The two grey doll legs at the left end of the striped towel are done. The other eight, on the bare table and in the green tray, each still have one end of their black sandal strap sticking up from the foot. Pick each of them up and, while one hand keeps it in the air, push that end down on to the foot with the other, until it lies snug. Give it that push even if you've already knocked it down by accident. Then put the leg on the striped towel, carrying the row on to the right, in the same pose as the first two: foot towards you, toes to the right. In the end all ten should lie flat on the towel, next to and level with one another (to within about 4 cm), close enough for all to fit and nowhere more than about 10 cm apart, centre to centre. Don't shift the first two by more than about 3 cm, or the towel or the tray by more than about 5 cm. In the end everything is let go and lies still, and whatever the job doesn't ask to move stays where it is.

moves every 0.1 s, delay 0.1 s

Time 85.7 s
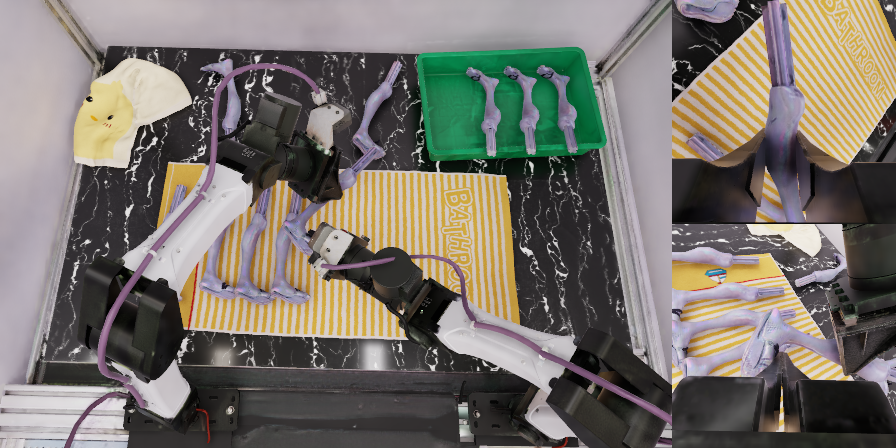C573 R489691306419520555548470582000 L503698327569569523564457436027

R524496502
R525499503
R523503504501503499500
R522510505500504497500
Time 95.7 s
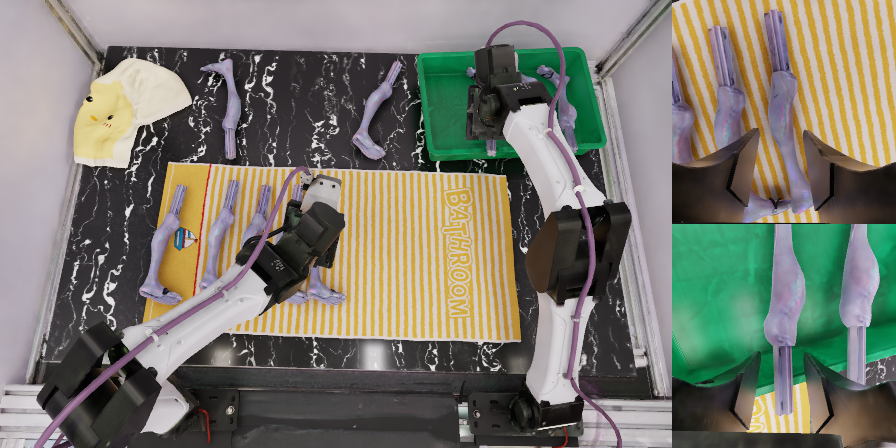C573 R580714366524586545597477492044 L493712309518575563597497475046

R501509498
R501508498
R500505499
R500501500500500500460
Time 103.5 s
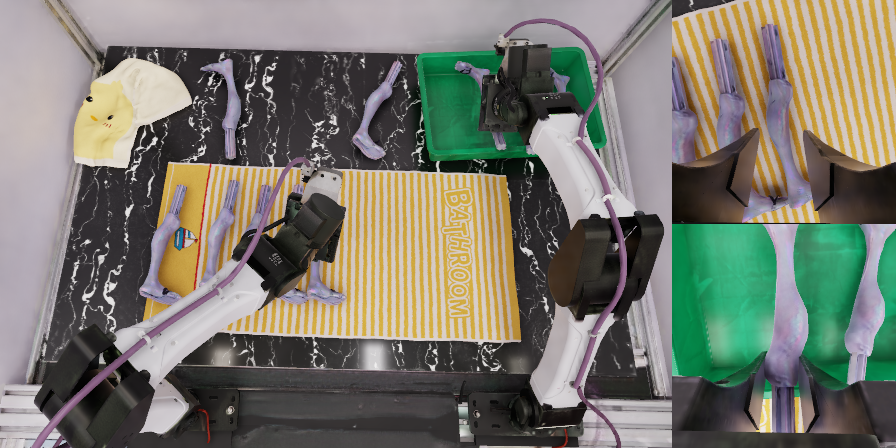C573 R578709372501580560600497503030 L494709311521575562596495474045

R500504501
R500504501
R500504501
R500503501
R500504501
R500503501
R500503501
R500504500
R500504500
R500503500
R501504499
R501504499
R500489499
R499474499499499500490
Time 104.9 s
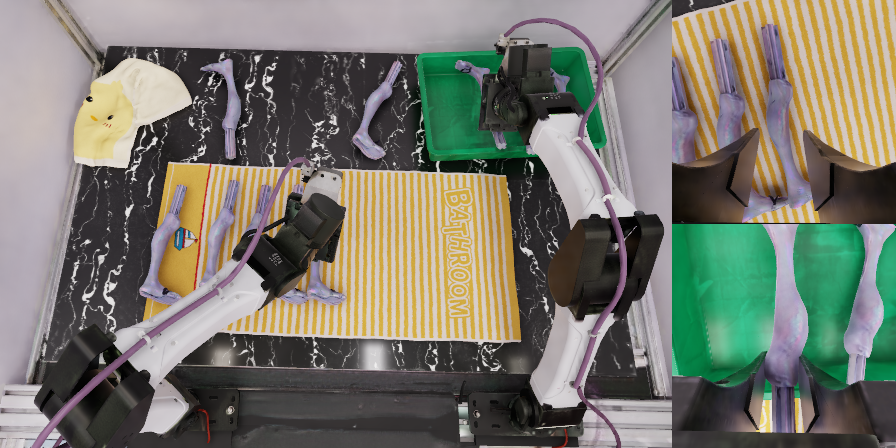C573 R578709372501580560600497503030 L494709311521575562596495474045

R499460499
R495457492497495500490
R490465482494491499490
R481486471490483499490
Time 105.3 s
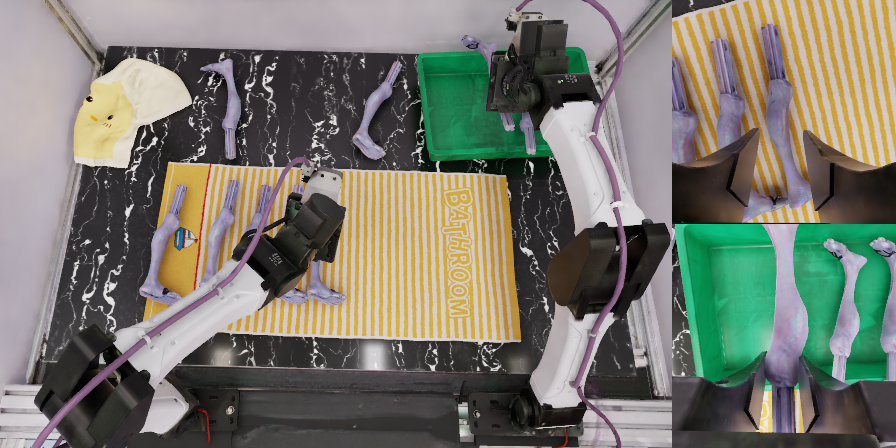C573 R578692375500575566600496504030 L494709311521575562596495474045

R474500464489477499490
R466506461490472500490 L500499501499501500500
R461502460493469501490 L500498502497503500500
R460497460495467501490 L499495505494506500500
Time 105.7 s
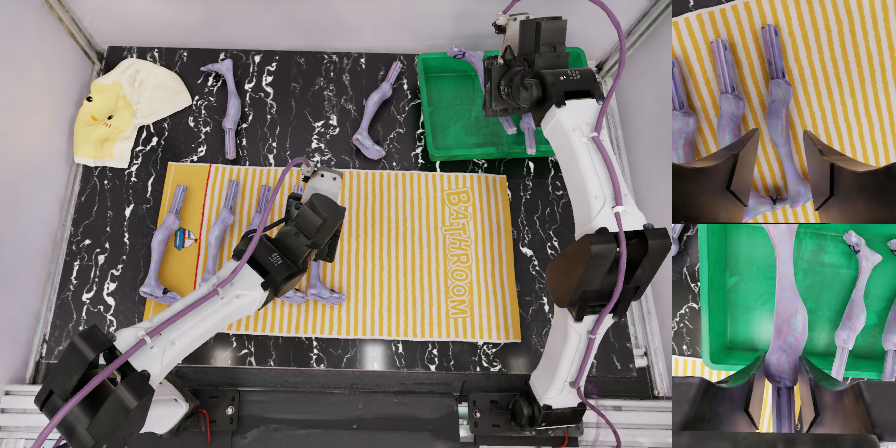C573 R572695368490581557597496523030 L494709311521575562596495474045

R461491463498467502490 L498492507492509501500
R463490464499466502490 L500487510489513500500
R463493463499466503490 L502487510488517499500
R464496464499466503490 L501491506485519499500
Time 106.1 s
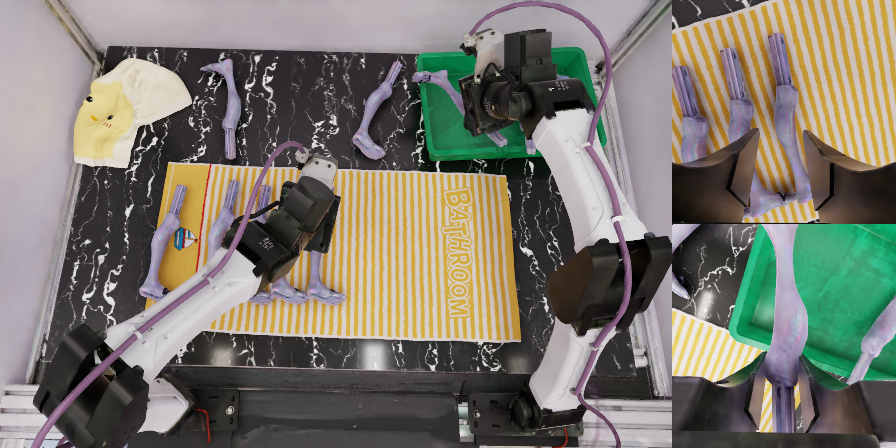C573 R563695361475582551587496549030 L492704315525578558595492470045

R464497464499466503490 L500494502484520499500
R464497464499466503490 L501493500484521497500
R464497463499466504490 L502492499484522495500
R465497461499466504490 L501491498485521493500
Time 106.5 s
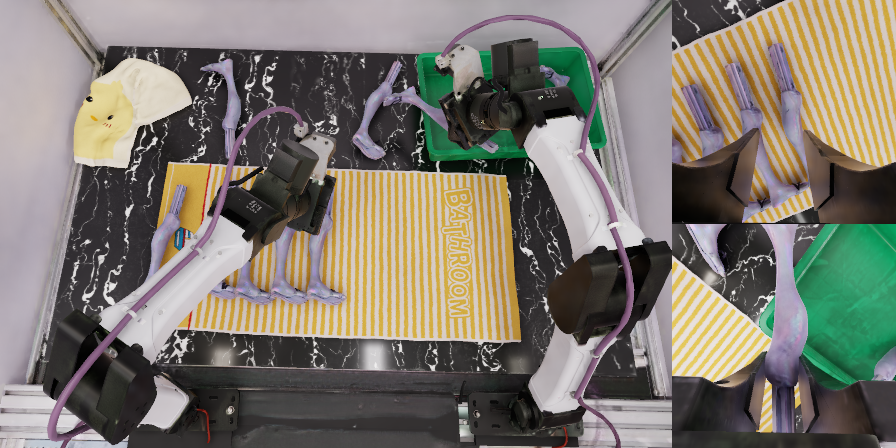C573 R554696356462582543570496571030 L490700319533583545590487459045

R466497461499466505490 L502489497486521491500
R466497461499466505490 L503488496487521489500
R466496461499465506490 L504487497487521488500
R466497461498465507490 L504486498488521486500
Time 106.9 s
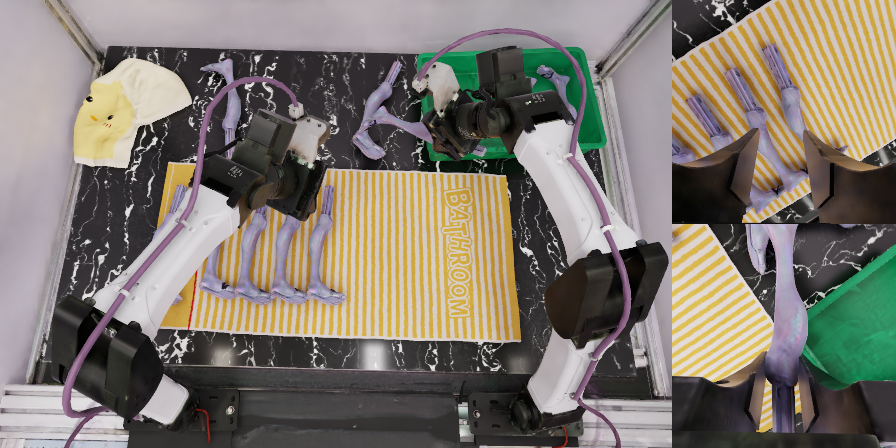C573 R545696351451581532548494588030 L488696322544584532583477449045

R466498461498465507490 L504486498489520485500
R466498462498466508490 L504486497490519483500
R465498464498466509490 L505485496491519482500
R464498467498466510490 L506484498493518480504
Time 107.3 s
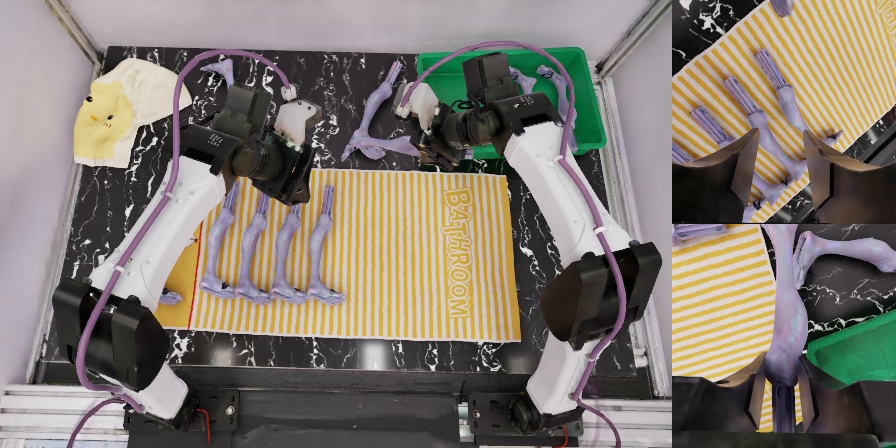C573 R539696345443579520524493597030 L486692324555581522574466442045

R463500469498466511490 L506483499493517479500
R464504468497466511490 L506482500494516478500
R464505466496467511490 L506481501495515477500
R464503466496467513490 L507482502496514477500
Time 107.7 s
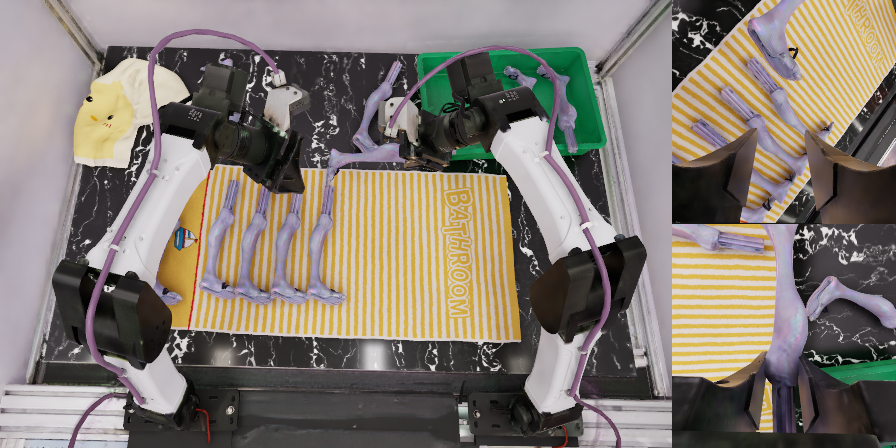C573 R529696342435575505493488599030 L484688328569571513560453435049

R464501466496468514490 L508482502497513477500
R464501465495468515490 L516488502497511479500
R465501465494470515490 L522493500498510481500
R473500467493476513490 L522496498497508485500
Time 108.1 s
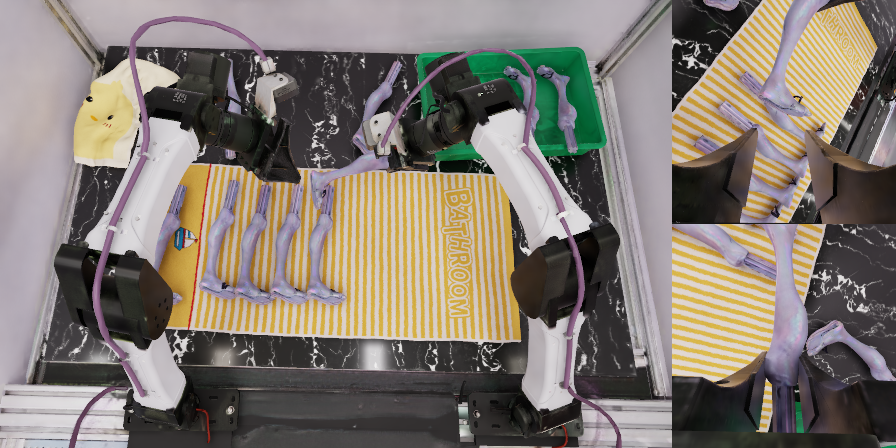C573 R519697340430571490467481592030 L485686330579561507549444432049

R479500467491481512490 L524498499498507488500
R484498469490485511490 L525501498498506490500
R485496472491488510490 L525503498498505491500
R485496473490490510490 L525504496497505492500
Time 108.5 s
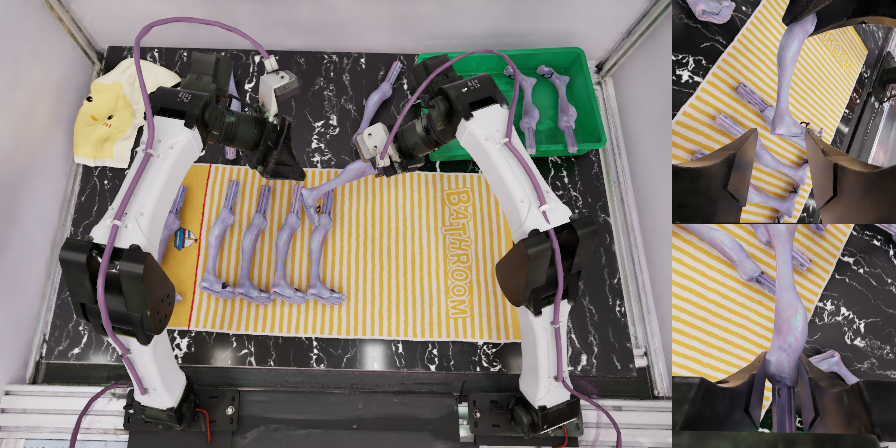C573 R515698338429567481455477586030 L487686332582557507545445430049

R486497472489491509490 L524506494495504492500
R486497474489491509490 L522506493494504493500
R486498475489492508490 L521507493494504493500
R487498475489492508490 L521507492494504494500
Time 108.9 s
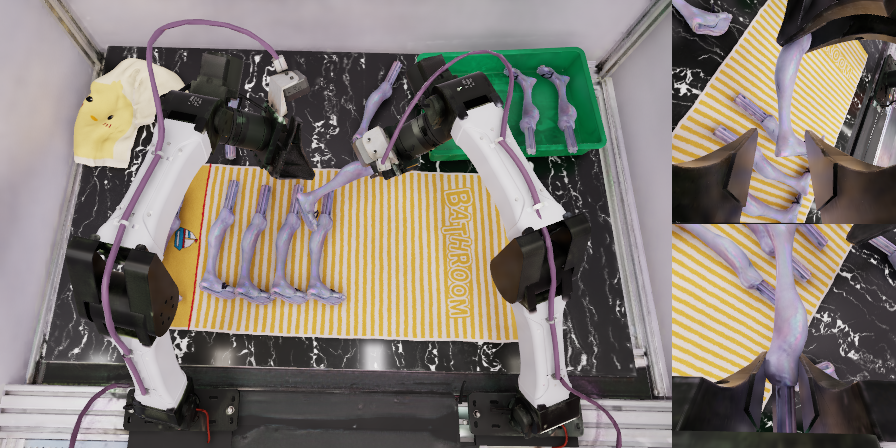C573 R513698337428565477450474583030 L491686333583556508544445429049

R489497474488494507490 L518507492493504494500
R491496475488495507490 L515507491493504494500
R493495477488497506490 L513506492493504494500
R493495478488497506490 L511505492493504495500
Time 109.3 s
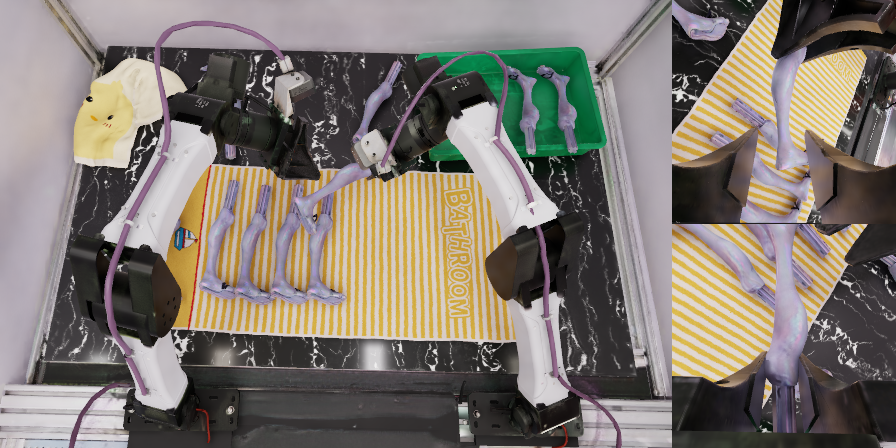C573 R512698336428564475447473581030 L493687333583555507543445429049

R493496478488498505490 L511505491493504495500
R494496480489498505490 L511505491493504495500
R495497483490499504490 L510503491494503495500
R497498487492499503490 L508499492496503496500
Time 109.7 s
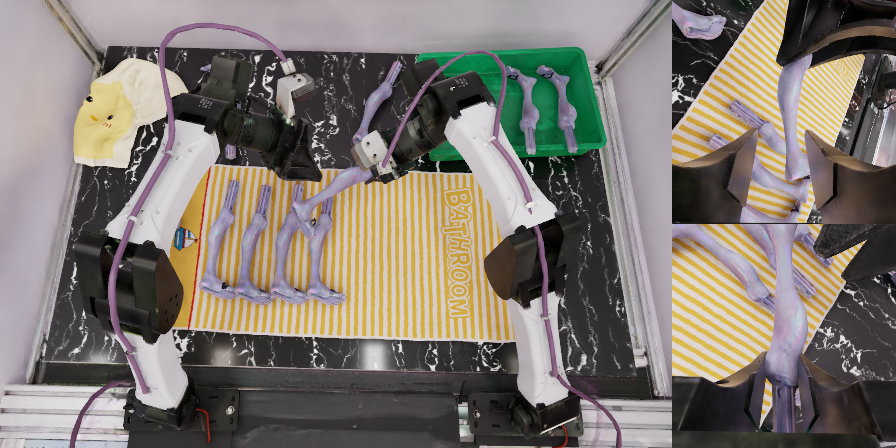C573 R510697333426560470447476581030 L494689332584554504541441430049

R499500492495500502490 L505497494497502497500
R500501496 L502498496
hold
hold
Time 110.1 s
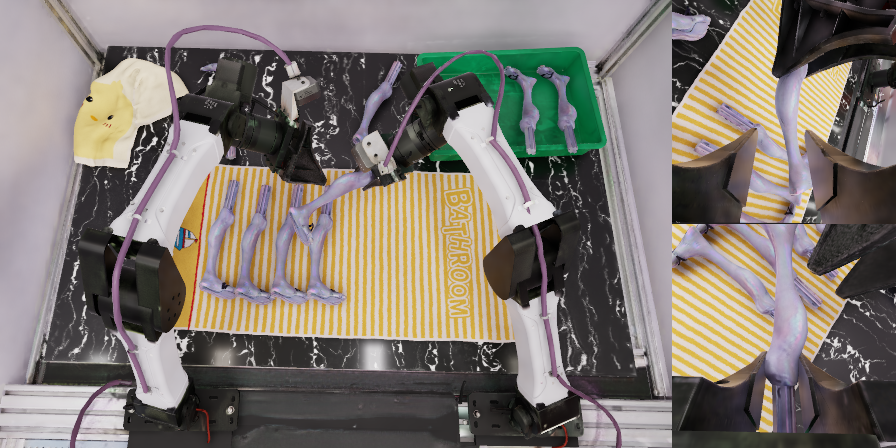C573 R510697330425557466447479582030 L496688330586551501538438431049

hold
R500499502
R500498502 L499500502
R500497502 L499500502
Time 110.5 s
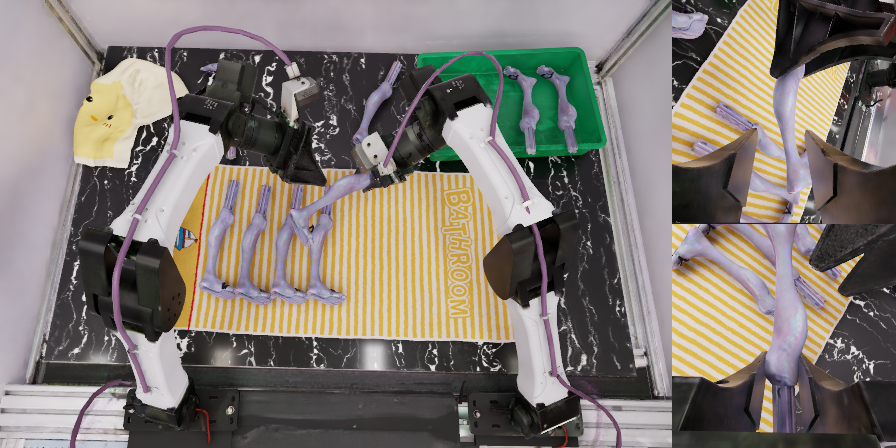C573 R510698330425557466447479582030 L496688330586551501538438431049

R501497502 L499499502
R501496501 L499499502
R501496501 L499498502
R501496501 L499498502
R501496501 L499498502
R501496501 L499498502
R501496501 L499498502
R501496501
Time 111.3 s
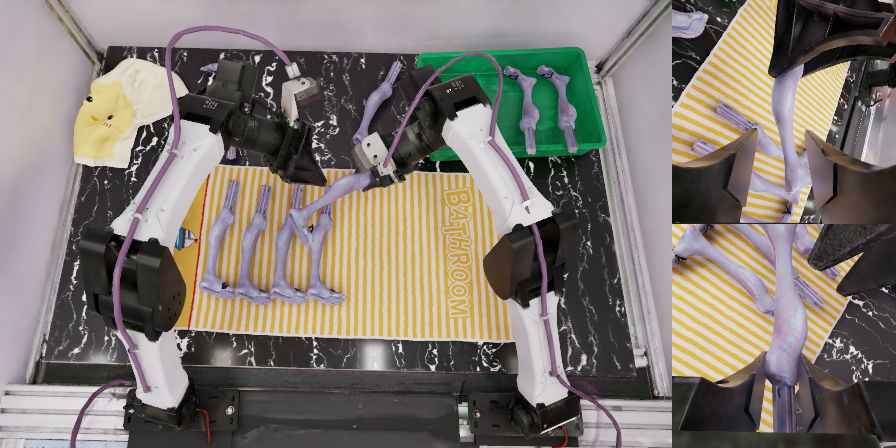C573 R510698330425557466447479582030 L496688330586551501538438431049

R501496501
R501496501
R501496501
R501496501 L507509498501500500500
R501497501 L515517496
R501498500 L520524495502500499500
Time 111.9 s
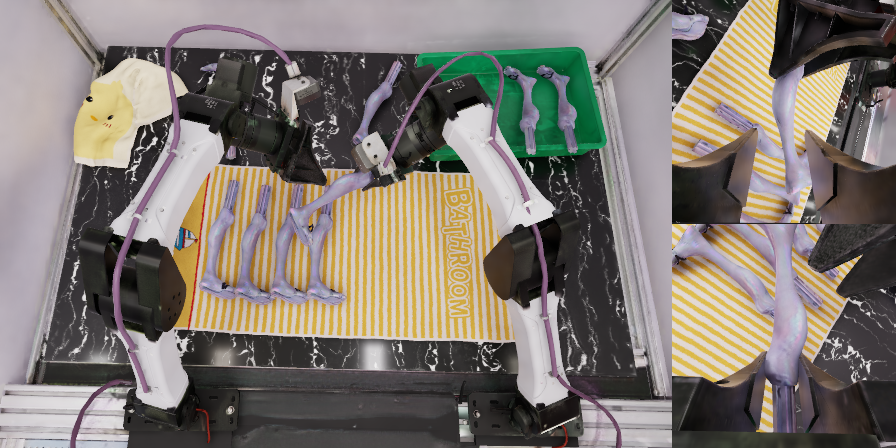C573 R509697331425557467447478582030 L496689331586551501537438431049

L524528492
L522522494503500499500
R501502499 L519516498505499499500
R501503500 L516511500505499499500
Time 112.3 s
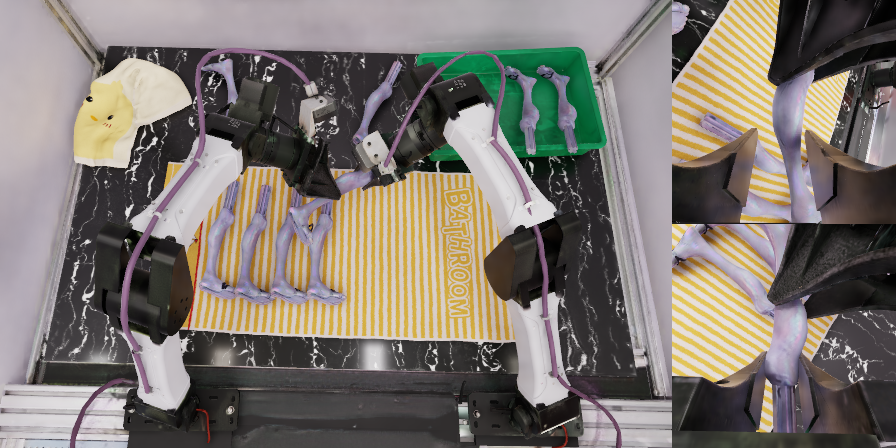C573 R510697331425557467447478582030 L503698327586550498535436432049

R500503500 L514510499505498499500
R500502500 L509505500504498500500
R500502500 L504503500503498500500
R500502500 L501498501503498500500
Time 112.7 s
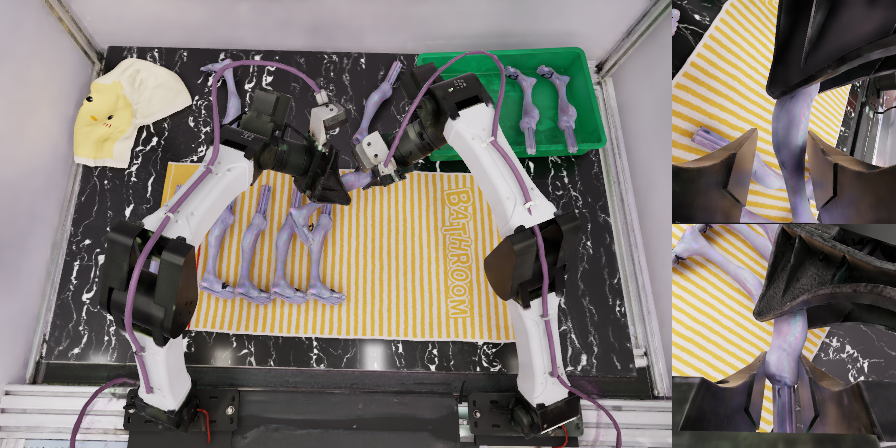C573 R510697331425558467447478582030 L507701326587550499535437431049

L500498501503499500500
L499499500503499501500
hold
L499499499
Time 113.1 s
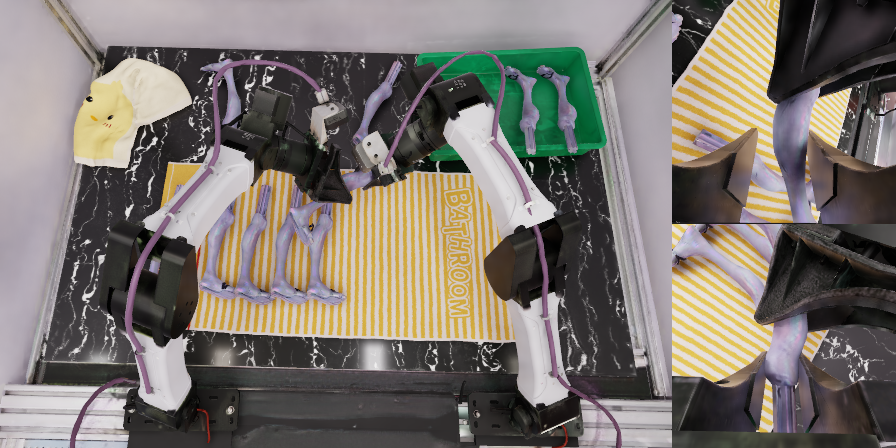C573 R510697331425558467447478582030 L507701327587549500535437431049

L499498498
L500496499502500500460
L500496500501500500460
L500498501501500500461
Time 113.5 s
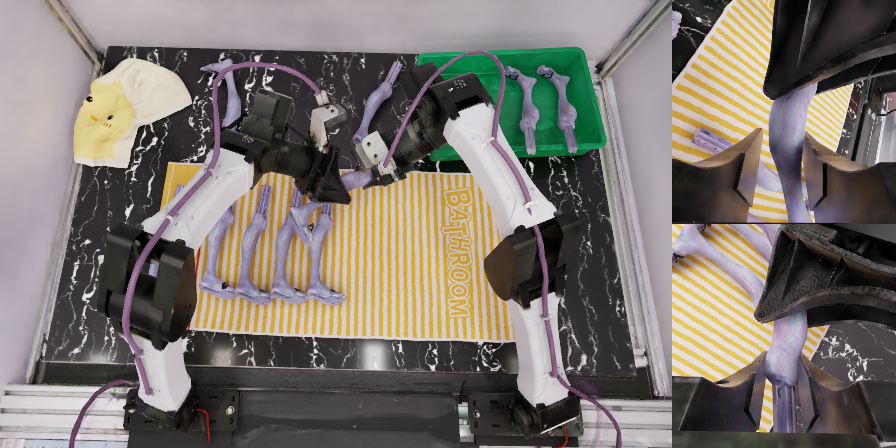C573 R510697331425559468447477582030 L508700326587550500536438430025

R500501497 L499501502501500500475
R500501497 L499501501501500500475
R500501497 L499500502501500500475
R500501497498500500524
R500501497498500500524
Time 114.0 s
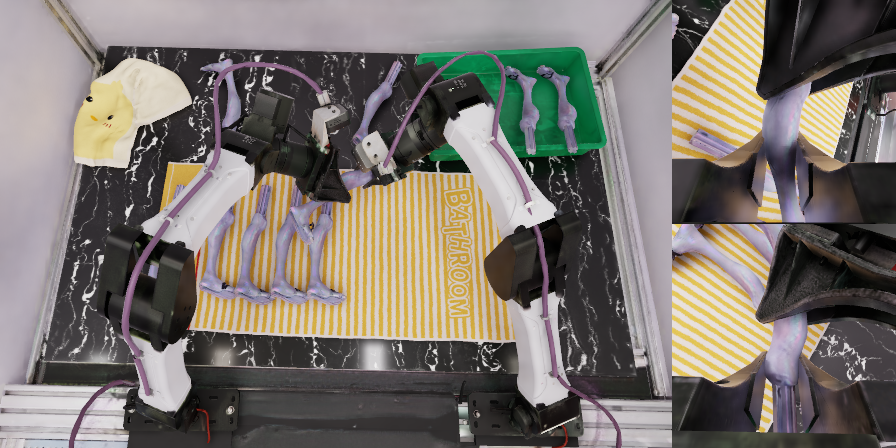C573 R510697331425559468447477582030 L508700326587550500536438430025

R500501497498500500522
hold
R499501502
R499501503
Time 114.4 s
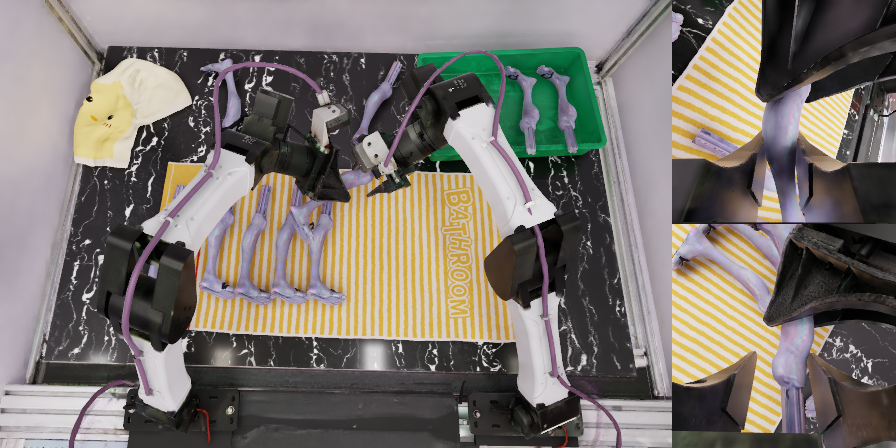C573 R510697330425558467447479582052 L507700326586551501537439430025

R499501503
R509493510504501501500
R518484517506502502500 L500499499500499499490
R524478521508503503500
R527475518510506500500 L499499498500495501490
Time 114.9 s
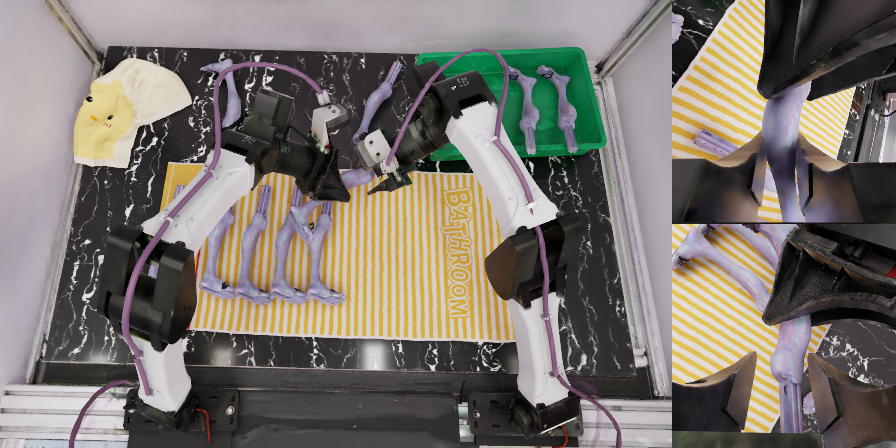C573 R512692333424558470449474582052 L507701326586550501536440429025

R527481511510508497500 L498497498500490502490
R516486495511511492500 L496494498502483504490
R508484488515514489500 L495492501504477505490
R500490484517518488491 L495491505505473506490
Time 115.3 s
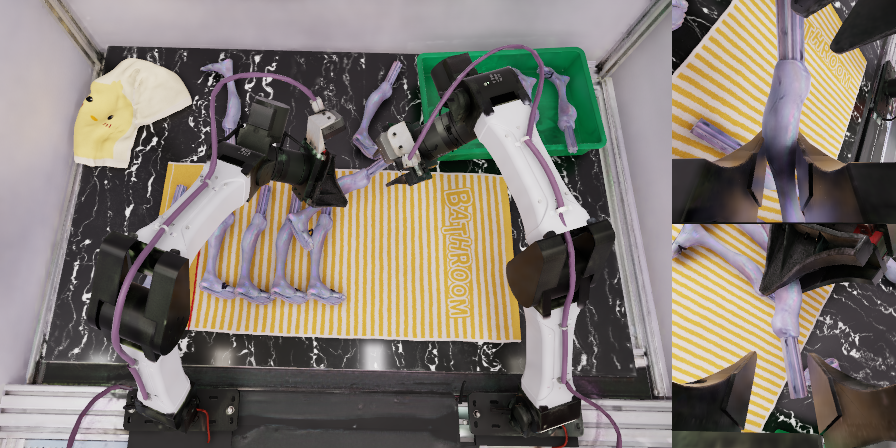C573 R520689330424562479456475586052 L505702324584553510545441433025

R493498487518522489491 L497491508506472505490
R491508493517526493484 L498493511505474504490
R492514499517530496490 L497495513504477504490
R491512504516532501485 L497496514503482503490
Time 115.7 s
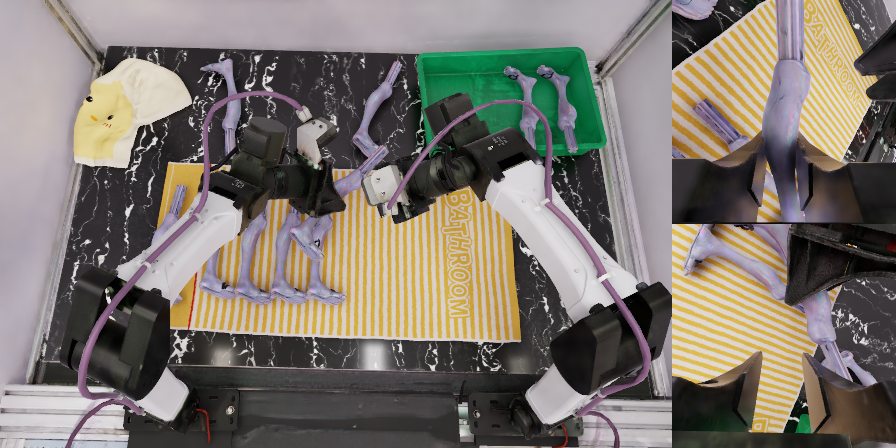C573 R518690316428570496467471590035 L504700323578556529561446441025

R489506506517533506491 L498497512503487502490
R486499507516532511485 L498498509502491501490
R485494508515532515490 L499498507502494500490
R484489508514531519486 L500497506502495500490
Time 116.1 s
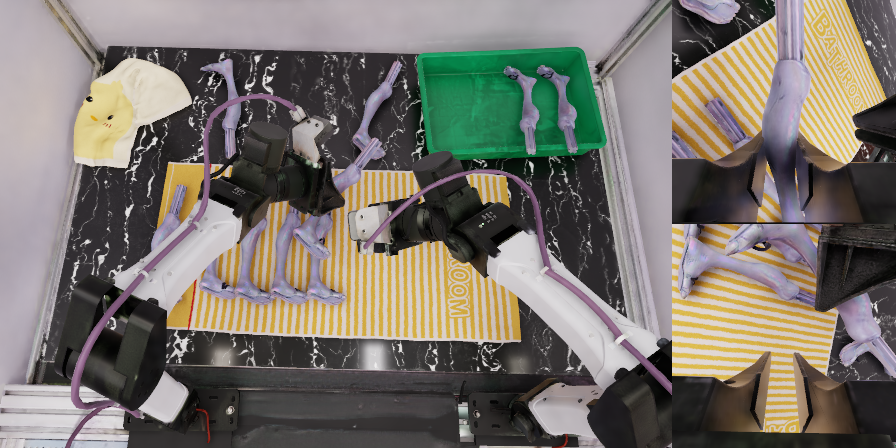C573 R515696309428567518489463592017 L504700324574557535566448446025

R485486507512530522492 L501497505502496500490
R485482505511528525486 L501497504501496500490
R486478504509526527491 L501497503
R485475505508524528500
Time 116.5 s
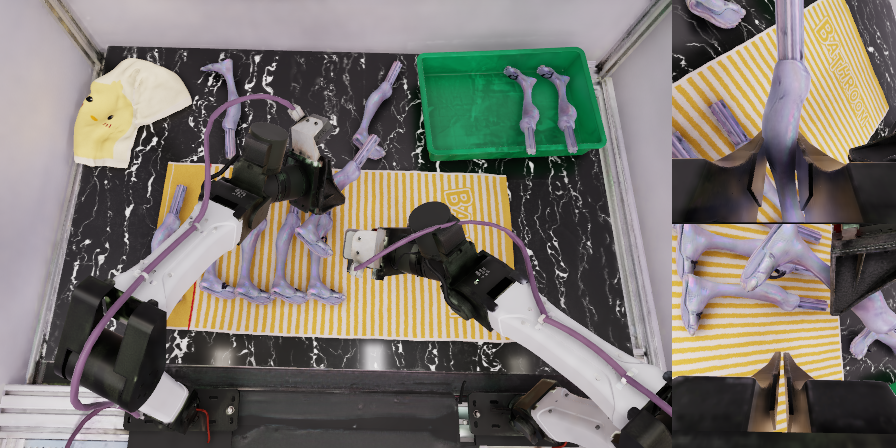C573 R512698304425557534511460591002 L504700325573557538567448447025

R485474506507522528500
R488474511507519523500
R489477516506515518500
R490478520507513514500
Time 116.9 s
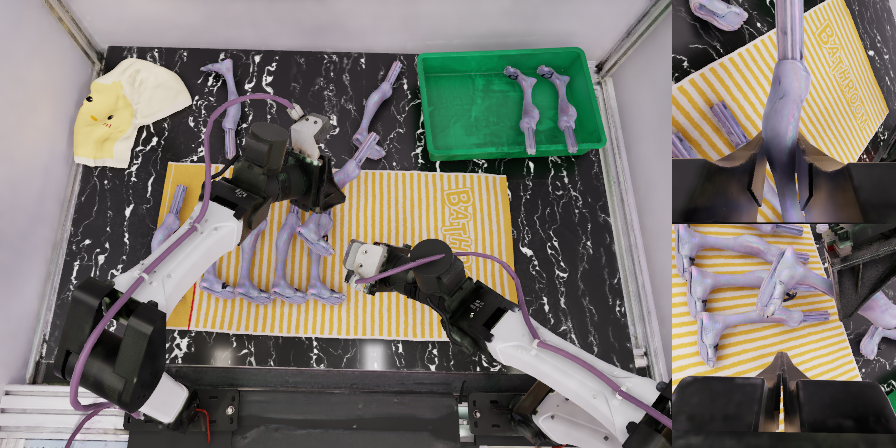C573 R507696300420541545531464588000 L504699326573557539568448448025

R490483520506511511500
R490490518505509508500
R490495516504509507500
R490493517505509507500
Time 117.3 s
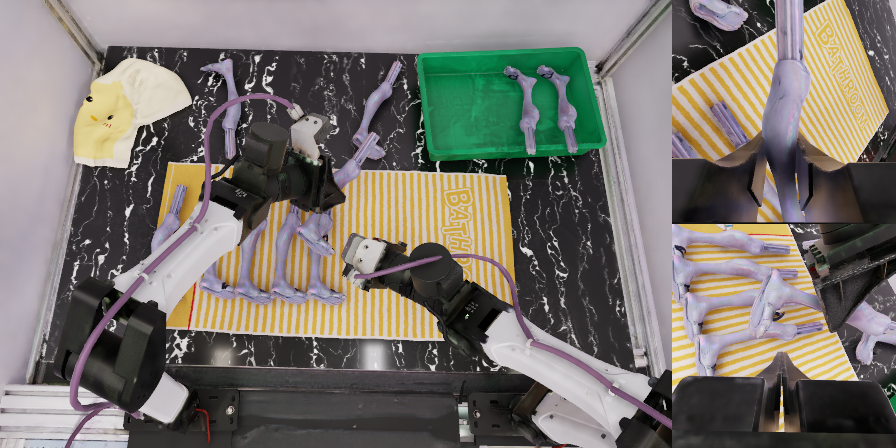C573 R504694302420535548537466586000 L504699326573557539568448448025

R490491517505508507500
R493490516505508506500
R496489516506508506500
R497487515506507505500
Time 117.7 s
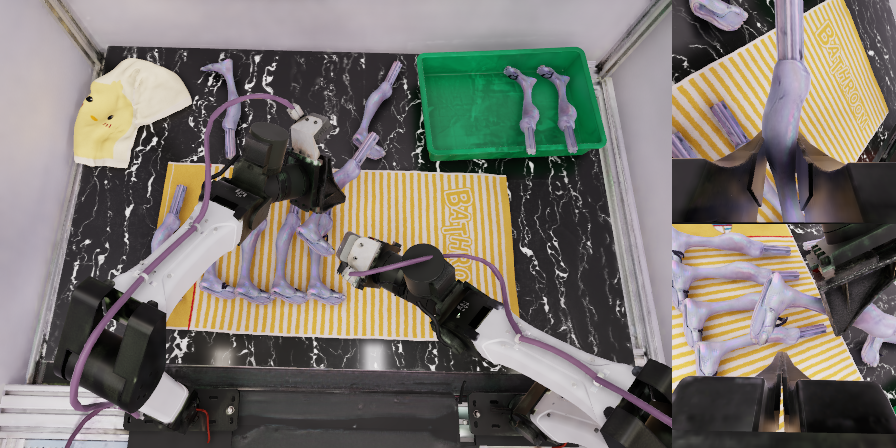C573 R503695302420534549539467586000 L504699326573557539568448448025

R497487515506507505500
R498490514505506504500
R498490514505506504500
R498490513505506503500
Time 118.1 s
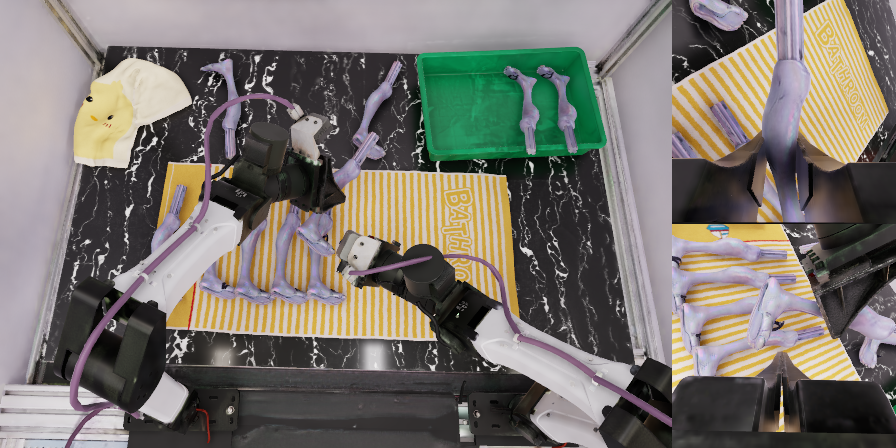C573 R502695303420532551540467585000 L504699326573557539568448448025

R498490510505505503500
R498490507504503503500
R498491504502501502500
R499495502
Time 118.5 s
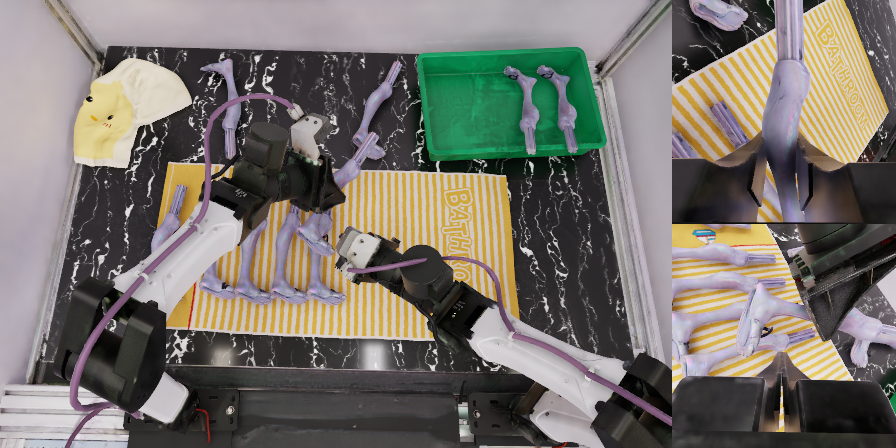C573 R502693306422528555545464582000 L504699326573557539568448448025

R499497501
hold
R501502499
R501503499
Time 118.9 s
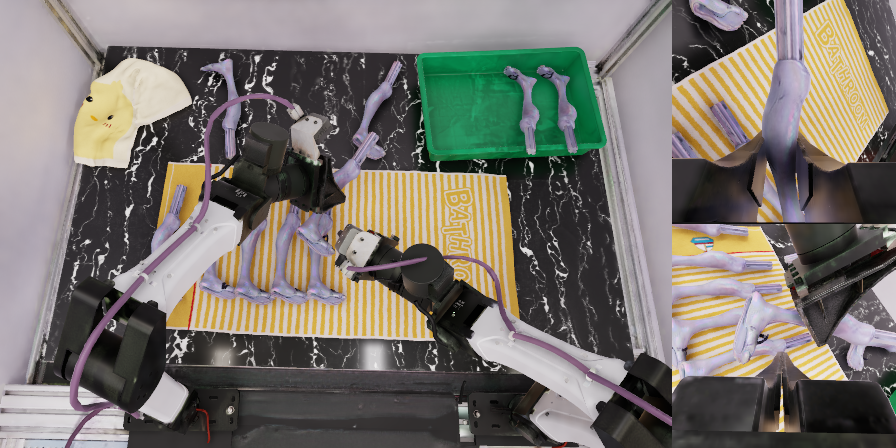C573 R501691306422527556545464581000 L504699326573557539568448448025

R501503499
R501503499
R501503498
R501502498
hold
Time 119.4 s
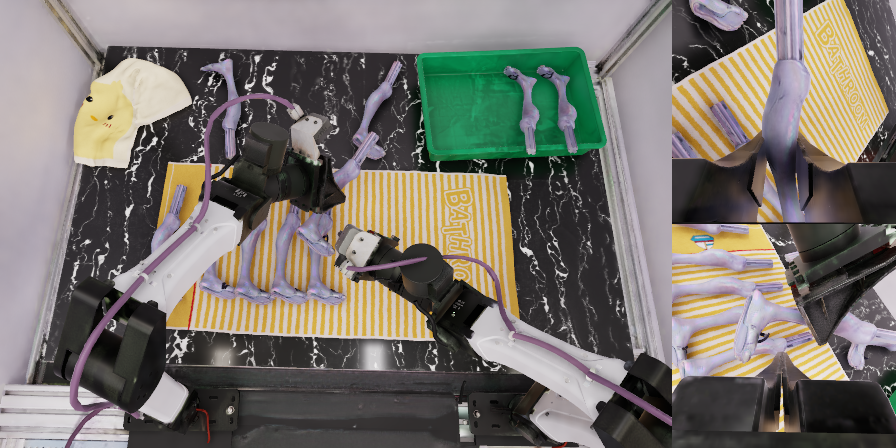C573 R502692306422528556545464582000 L504699326573557539568448448025

hold
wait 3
R495496503
R490493506
R486489510
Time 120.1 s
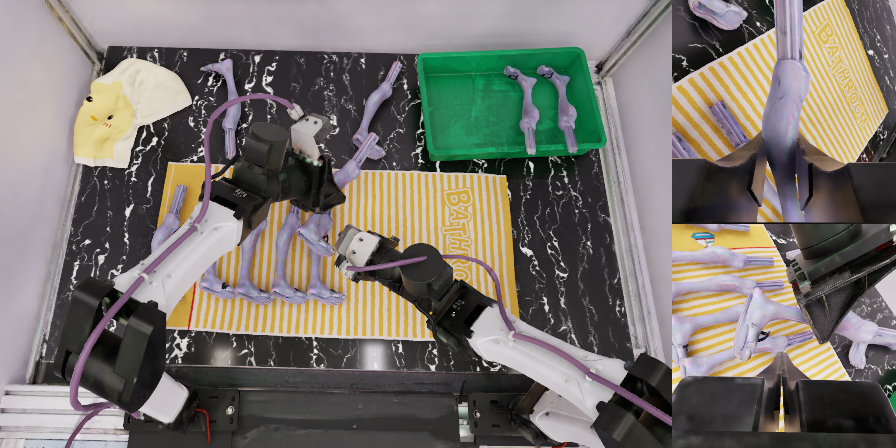C573 R501691306422528555545464582000 L504699326573557539568448448025

R484490512
R489499508
R493506502
R495510497
